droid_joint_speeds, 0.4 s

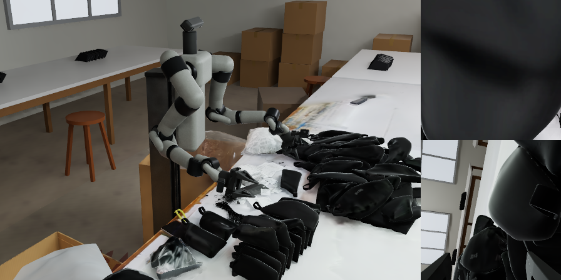R joints 51 -5 37 -137 90 25 -1, 374 -373 152, 96 -27 -11, -17 -18 -97, 49. L joints 16 22 -4 -123 -6 70 3, 486 281 56, 53 28 -80, -9 -92 -38, 89. Torso joints 679. Base. Camera 590 -1800 861, -24 91 -34, 97 25 0

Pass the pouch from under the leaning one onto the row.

[0.01, -0.01, -0.01, -0.01, 0.01, 0.00, 0.00, 0.44, -0.05, -0.10, 0.00, 0.10, -0.13, -0.03, -0.09, 0.00, 0.000, 0.000, 0.000, 0.000]
